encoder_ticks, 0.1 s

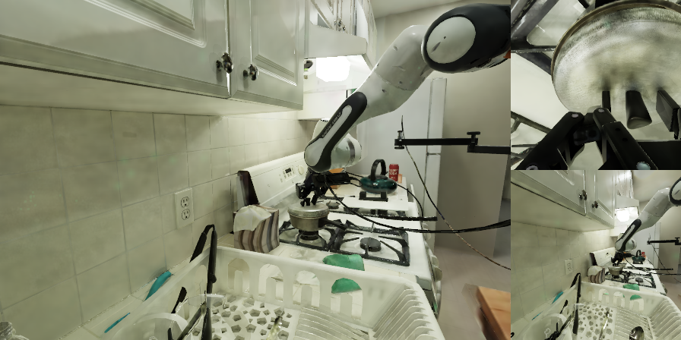R joints -17 37 -15 -102 10 161 8, 634 -401 107, 28 -26 -92, 68 73 1, 48. Camera 362 529 401, 47 -87 -17, -88 -48 -2
1850,2464,1875,884,2158,3879,2141,48

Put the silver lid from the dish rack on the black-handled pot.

1874,2397,1855,839,2143,3857,2146,88
